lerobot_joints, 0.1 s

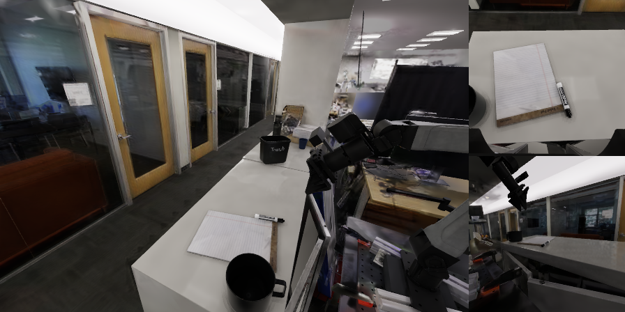R joints 6 73 70 -41 2 0, 334 30 237, 72 5 -70, 8 -100 2, 47. Camera 282 586 558, 47 -79 -40, -85 -52 3
{"j1.pos": 6.0, "j2.pos": 73.0, "j3.pos": 69.8, "j4.pos": -40.9, "j5.pos": 1.8, "j6.pos": 0.1, "grip.pos": 63}

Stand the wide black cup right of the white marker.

{"j1.pos": 13.9, "j2.pos": 75.9, "j3.pos": 69.3, "j4.pos": -39.1, "j5.pos": 6.1, "j6.pos": 3.6, "grip.pos": 62}
